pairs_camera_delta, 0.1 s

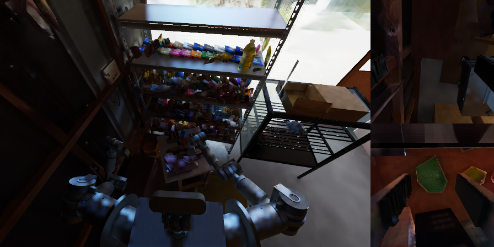R 36 264 1402, -7 43 90, -25 -88 40, 48. L -533 294 1260, -1 59 80, 100 6 -3, 96. Camera 1290, 0 -62 -79

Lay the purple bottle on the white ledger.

R: position x=+4 y=-10 z=-22 rotation rx=+0.0 ry=+0.0 rz=+0.1 grip=-1
